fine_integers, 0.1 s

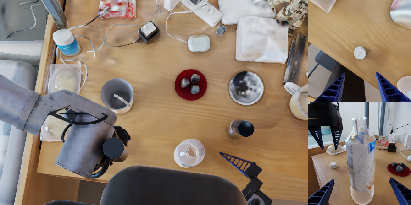R 168 -124 111, 55 83 -8, 83 -55 0, 95. L 179 111 96, 0 -1 -100, 71 -70 0, 55. Camera 144 0 1119, 16 2 -99, 13 -99 0
16823,-12391,11092,-16986,-9072,-15709,9482,17933,11112,9577,28966,12079,-101,5493

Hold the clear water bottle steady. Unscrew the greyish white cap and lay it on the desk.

16838,-12296,11279,-16929,-9072,-15753,9514,17933,11112,9577,28982,12071,-87,5566
